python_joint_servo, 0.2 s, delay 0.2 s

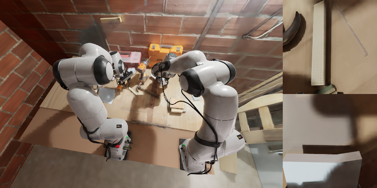R joints 24 34 0 -110 20 156 130, 618 1 37, 14 22 -97, -82 57 1, 68. L joints 10 14 -4 -132 -9 140 141, 492 309 67, -11 -14 -98, -79 61 0, 41. Camera -99 20 929, 49 13 -86, 14 -99 -7
right.servo_j([0.410, 0.598, 0.005, -1.924, 0.357, 2.728, 2.267])
right.gripper.move(0.068)
left.servo_j([0.167, 0.240, -0.064, -2.312, -0.160, 2.437, 2.454])
left.gripper.move(0.041)

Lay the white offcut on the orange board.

right.servo_j([0.405, 0.598, 0.009, -1.925, 0.356, 2.736, 2.260])
right.gripper.move(0.027)
left.gripper.move(0.040)
